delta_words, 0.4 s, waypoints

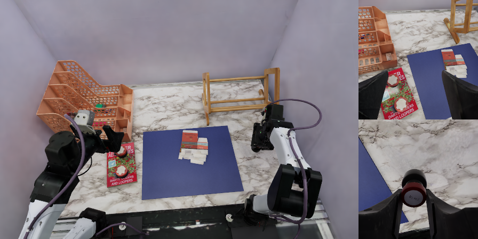R 340 834 423, 9 93 37, 97 0 -23, 38. L -255 617 368, 28 27 92, 95 -20 -23, 88. Camera 934, -1 83 56, 100 2 0

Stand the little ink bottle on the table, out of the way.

R right 5 down 45 away 4 tipaway 1 cw 1 tipleft 1 close 13 L right 0
